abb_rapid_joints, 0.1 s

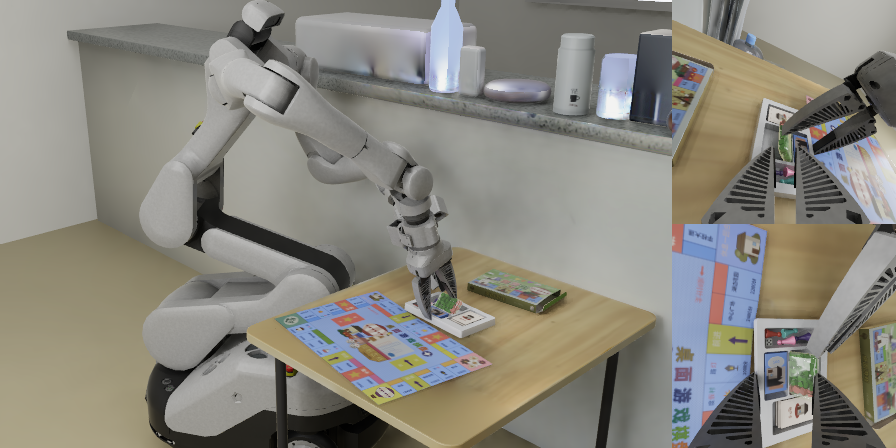R joints 64 -60 -144 -108 -6 11 34, 494 -196 40, 19 28 -94, 54 77 34, 72. L joints 46 21 28 -119 -62 54 19, 478 -127 56, 49 -68 -55, -51 -73 45, 26. Base. Camera 747 -1827 828, -27 90 -34, 96 29 0
T_ROB_R: MoveAbsJ [63.6,-59.7,-144.4,-107.9,-6.0,10.8,33.9], vmax, fine, tool0;
T_ROB_R: g_MoveTo 72.1;
T_ROB_L: MoveAbsJ [46.4,21.4,28.0,-119.3,-62.3,54.3,18.7], vmax, fine, tool0;
T_ROB_L: g_MoveTo 26.2;
Set_base [0.0,0.0,0.0];

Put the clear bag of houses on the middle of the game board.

T_ROB_R: MoveAbsJ [63.6,-59.5,-144.5,-107.9,-6.1,10.6,34.1], vmax, fine, tool0;
T_ROB_R: g_MoveTo 65.1;
T_ROB_L: MoveAbsJ [45.7,20.3,29.6,-117.3,-60.7,53.0,18.5], vmax, fine, tool0;
T_ROB_L: g_MoveTo 26.9;
Set_base [-0.3,0.0,0.0];
